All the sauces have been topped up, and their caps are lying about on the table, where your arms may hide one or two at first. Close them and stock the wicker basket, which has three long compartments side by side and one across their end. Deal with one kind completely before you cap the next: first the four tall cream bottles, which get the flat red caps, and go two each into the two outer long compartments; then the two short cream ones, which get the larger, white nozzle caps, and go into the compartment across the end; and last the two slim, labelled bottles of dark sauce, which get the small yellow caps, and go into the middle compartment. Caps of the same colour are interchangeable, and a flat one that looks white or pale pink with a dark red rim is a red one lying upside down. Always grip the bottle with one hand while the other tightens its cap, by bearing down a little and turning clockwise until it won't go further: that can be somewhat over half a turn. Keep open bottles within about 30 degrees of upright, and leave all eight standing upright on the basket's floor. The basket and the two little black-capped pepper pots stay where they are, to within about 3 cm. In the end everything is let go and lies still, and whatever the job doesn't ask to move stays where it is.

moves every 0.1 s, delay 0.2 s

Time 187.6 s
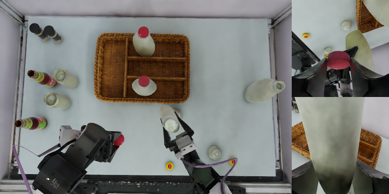C584 R517698255450493587586485548045 L479679238519595526519471594037

R477518496504496495490
R473522497504496494490
R475519497504496495490
R472517497504496495490
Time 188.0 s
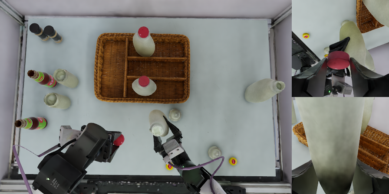C584 R510705253446495584583481553045 L479679238519595526519471594037

R470512500505496496490
R466511503506496496490
R468505504506496497490
R467495506508497499490
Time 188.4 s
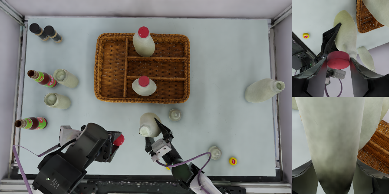C584 R501719251440504580576474559045 L479679238519595526519471594037

R469486507509497501490
R468483507509497502490
R471485506508497502490
R475488505507498501490
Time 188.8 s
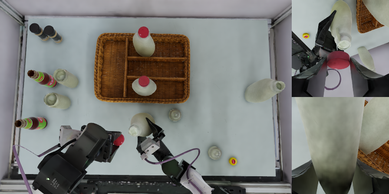C584 R495722251437504578574471561045 L479679238519595526519471594037

R480489504506498501490
R481489504506499501490
R482487504506499501490
R481486504506499502490
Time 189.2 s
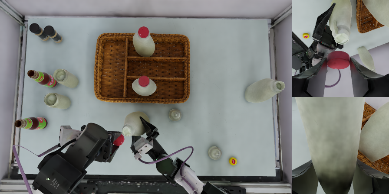C584 R491723252436503577572469562045 L479679238519595526519471594037

R482486504506499502490
R482486503505499502490
R485487503505499501490
R488486503505499501490
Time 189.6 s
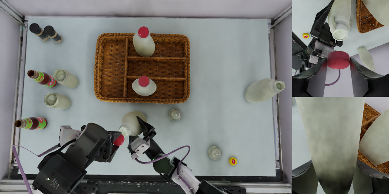C584 R487723252435502576571468562045 L479679238519595526519471594037

R490487503504500501490
R491488503504500501490
R491488503504500501490
R491488503504500501490
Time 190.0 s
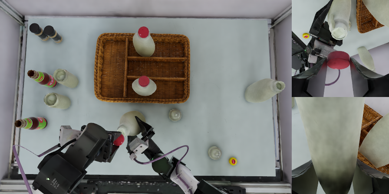C584 R487723252434501575571468563045 L479679238519595526519471594037

R492489503503500501490
R496493502
R499498501
R501502500
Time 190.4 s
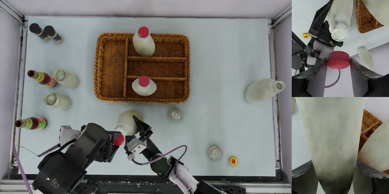C584 R484719253434498575571467562045 L479679238519595526519471594037

R502502500
R501502500
R501502500
R501502500
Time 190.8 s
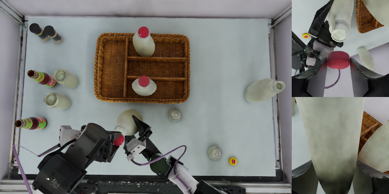C584 R484719253434498575571467562045 L479679238519595526519471594037

R501502500
R501502500
R500502500
hold
L498503504
L496506509501501499490
L494513511
L494520513501500500490
L496516509
L500512507
L501510506502502499490
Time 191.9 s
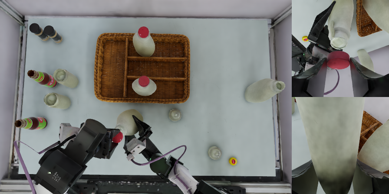C584 R484720253434498575571466562045 L478684240518595525518472594037

L499509504
L499509504
L499508504
L499509503
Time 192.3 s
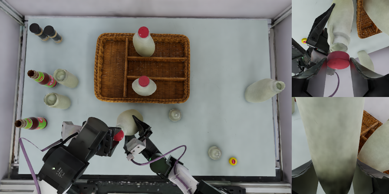C584 R484720253434499575571466562045 L479686241518595526518471594037

L500508503
L500507503
L499507503
L499507503
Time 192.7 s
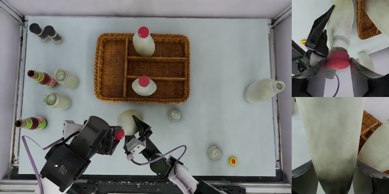C584 R484720253434499575571466562045 L479688242518595525519471594037

L499507502
L499508502
L499509502
R500497500 L499508503
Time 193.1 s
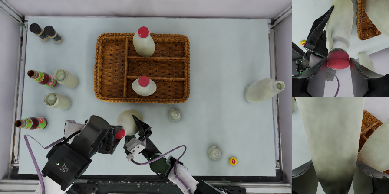C584 R484721253434500575571466562045 L479690242518595525519471594037

R500496500 L499506503
R500495500 L499505502
R500495499 L499505502
R500495499 L499505502
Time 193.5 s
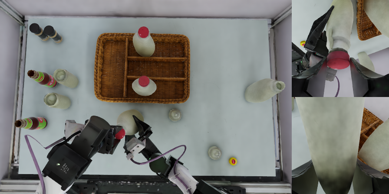C584 R484721253435500576571466562045 L479690242519595526518471594037

R500495500 L499505502
R500495500 L499505502
R500495499 L500504501
R499495499 L502503500
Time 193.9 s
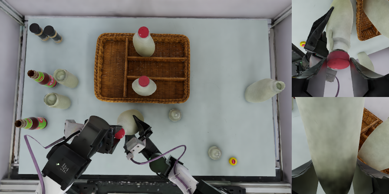C584 R485721253435500576571466561045 L478691243519595527518470594037

R499495499 L503501499
R500496499 L502501499
R500496499
R500496499
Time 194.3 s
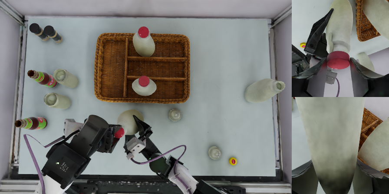C584 R485721253435500576572467561045 L478691243519595526519470593037

R500496500
R500496500
R500496499
R499496499
R499496499
R500496500
R500496500
R500497499 L501504501499499500507
R500497499 L501507502
R499497499 L501507502504521507500
R499496499 L500506501509543514500
R498495499 L499504501513563520500
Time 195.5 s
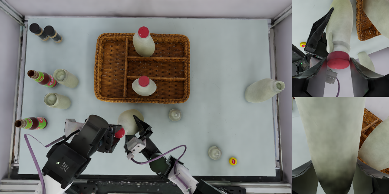C584 R485721253435500576572467561045 L479692243520594526521470593037

R498494499 L498502501515574523500
R497493499 L497501501514565520500
R497494499 L496500502512553517500
R497493499502499502490 L496500501513556518500
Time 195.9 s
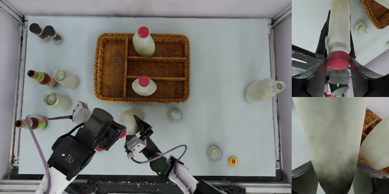C584 R485722254435501576572466561045 L480692244521595525572468561038

R497493499502499503490 L497499501515565521500
R497493499502499503490 L496499501517574524500
R497493499502499503490 L496499501519579526500
R497493499502499503490 L496499501516567523500
